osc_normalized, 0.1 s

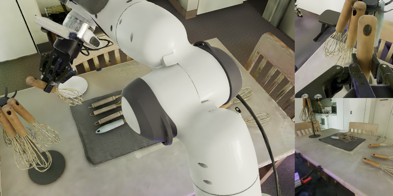R 565 292 382, -47 70 -53, 85 52 -6, 24. Camera -28 204 958, 59 -24 -77, -37 -93 0

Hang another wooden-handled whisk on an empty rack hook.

[-0.004, 0.016, 0.004, 0.010, -0.002, -0.008, 1.00]
